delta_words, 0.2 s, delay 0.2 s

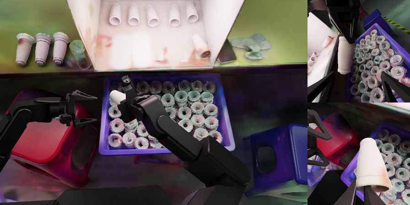R -87 703 311, -53 76 37, 77 25 58, 11. L -195 720 307, 96 25 13, -7 65 -76, 79. Camera 750, 3 91 42, 100 -3 0

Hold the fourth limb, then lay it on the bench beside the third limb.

R left 15 down 11 near 14 tipnear 3 ccw 7 tipleft 1 close 11 L left 1 down 2 tipnear 1 open 1
